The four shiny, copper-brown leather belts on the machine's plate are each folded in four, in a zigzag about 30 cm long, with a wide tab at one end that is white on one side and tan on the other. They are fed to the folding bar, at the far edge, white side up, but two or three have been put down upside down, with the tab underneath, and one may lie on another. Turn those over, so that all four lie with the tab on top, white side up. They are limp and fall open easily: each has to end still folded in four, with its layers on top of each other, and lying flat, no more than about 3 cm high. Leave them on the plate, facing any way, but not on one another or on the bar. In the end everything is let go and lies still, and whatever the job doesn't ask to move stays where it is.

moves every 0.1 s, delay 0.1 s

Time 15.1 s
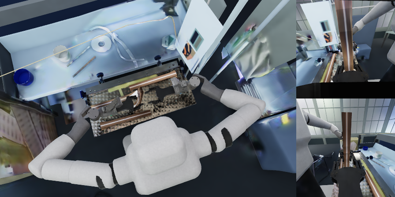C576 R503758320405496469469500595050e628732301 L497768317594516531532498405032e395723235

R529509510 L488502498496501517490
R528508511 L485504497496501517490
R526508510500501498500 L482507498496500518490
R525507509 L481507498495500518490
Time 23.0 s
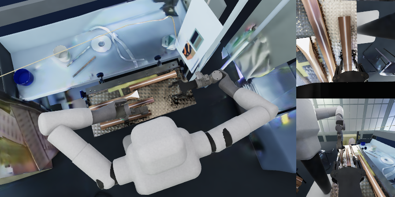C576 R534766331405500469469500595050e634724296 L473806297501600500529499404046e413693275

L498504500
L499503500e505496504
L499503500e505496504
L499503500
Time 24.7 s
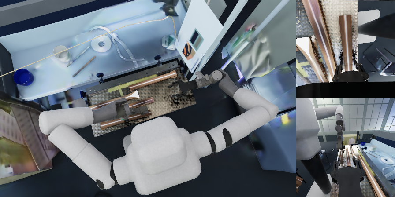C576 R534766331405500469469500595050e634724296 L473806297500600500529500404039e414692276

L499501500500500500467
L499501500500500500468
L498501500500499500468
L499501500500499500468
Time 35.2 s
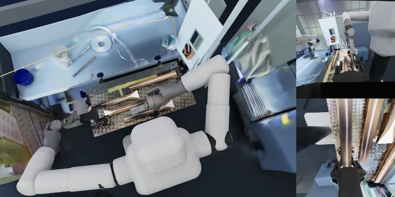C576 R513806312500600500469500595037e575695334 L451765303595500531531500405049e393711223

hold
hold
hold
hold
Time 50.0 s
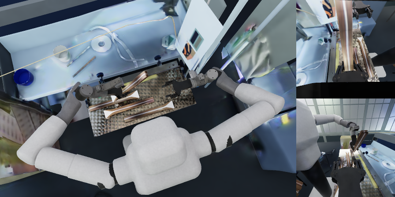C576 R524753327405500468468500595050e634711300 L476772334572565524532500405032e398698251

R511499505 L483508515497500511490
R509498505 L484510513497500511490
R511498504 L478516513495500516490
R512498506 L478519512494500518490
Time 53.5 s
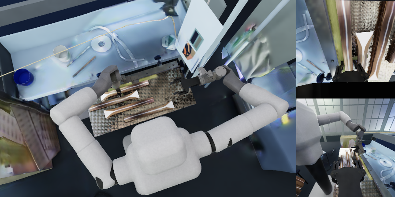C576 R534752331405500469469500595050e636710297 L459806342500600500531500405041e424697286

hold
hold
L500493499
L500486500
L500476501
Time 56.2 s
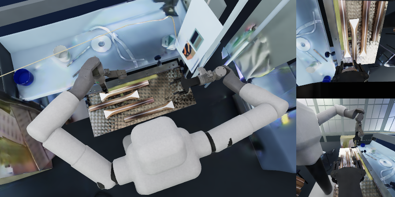C576 R534752331405500469469500595050e636710297 L445773337500600500531500405041e415678270

done
